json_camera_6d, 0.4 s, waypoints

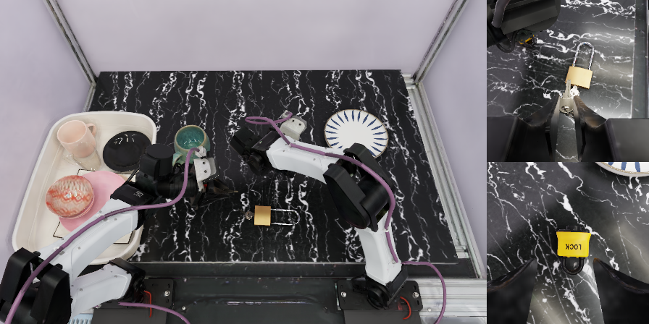R 125 -14 1042, 51 -26 82, 80 50 -34, 65. L -45 70 885, 93 -1 37, 20 86 -47, 18. Camera 962, -2 -51 -86
{"right": {"position": [0.125, -0.014, 1.042], "rotation": [0.321, -0.827, -0.462, 0.797, 0.499, -0.340], "gripper": 0.065}, "left": {"position": [-0.045, 0.070, 0.885], "rotation": [0.319, -0.509, -0.799, 0.197, 0.861, -0.470], "gripper": 0.018}}

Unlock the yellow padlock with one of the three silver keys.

{"right": {"position": [0.140, -0.011, 1.053], "rotation": [0.264, -0.781, -0.567, 0.770, 0.524, -0.364], "gripper": 0.066}, "left": {"position": [-0.045, 0.070, 0.885], "rotation": [0.319, -0.509, -0.799, 0.197, 0.861, -0.470], "gripper": 0.000}}
